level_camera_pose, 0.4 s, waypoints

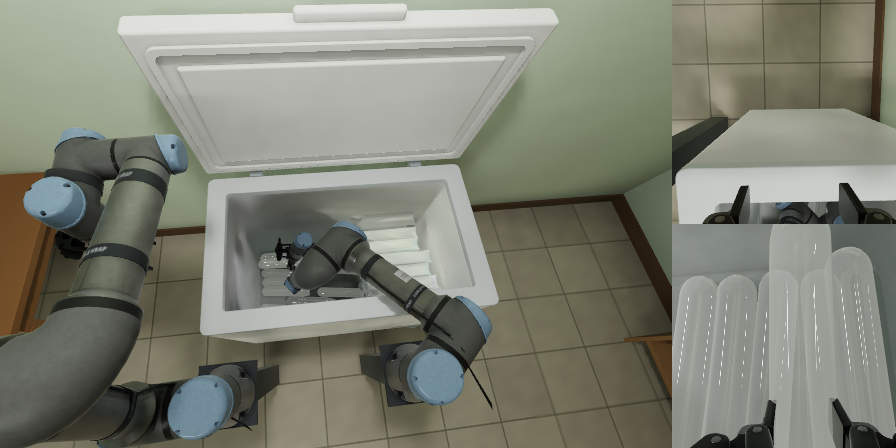R -165 1563 432, -30 95 -7, -6 5 100, 38. L -434 778 228, 0 100 0, -10 0 99, 64. Camera 1688, 5 92 39, 100 -5 0
R459891358470595493494505600038 L392694307500600500490500599064

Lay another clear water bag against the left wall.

R459898358470595493494505600000 L391694307500600500490500599064
